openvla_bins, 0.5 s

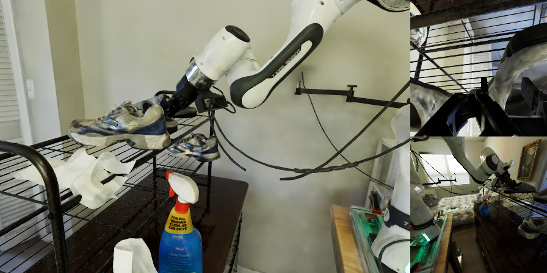R -129 -69 810, -62 55 55, -54 21 -81, 46. Camera 529, 4 -96 -27

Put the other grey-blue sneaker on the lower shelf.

148 112 111 128 128 128 133
